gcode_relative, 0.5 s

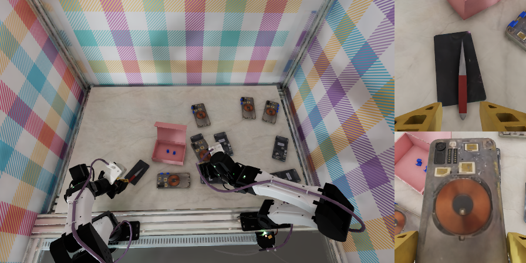R 230 -92 122, 64 35 -69, 38 -92 -12, 72. L 203 278 64, 50 -50 -71, -71 -71 0, 31. Camera -123 7 965, 51 -6 -86, -8 -100 2

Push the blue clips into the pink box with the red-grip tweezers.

T1 G91 G1 X-5.4 Y-46.6 Z-2.7 A-1.0 B0.6 C-19.8 S55.1
T2 G91 G1 X-0.7 Y-0.2 Z-0.1 A0.0 B0.0 C0.0 S31.7
